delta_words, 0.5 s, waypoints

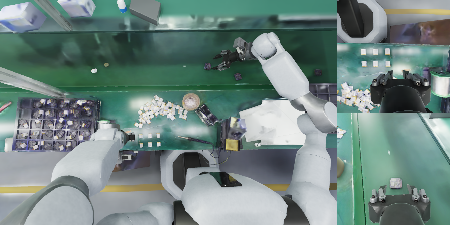R 258 882 379, -49 86 12, 23 0 97, 61. L -200 827 -35, 0 100 0, -100 0 -6, 28. Camera 931, 0 99 11, 100 0 0

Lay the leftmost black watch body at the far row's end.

R left 2 down 6 tipaway 0 L left 1 down 1 away 1 tipaway 0 open 1
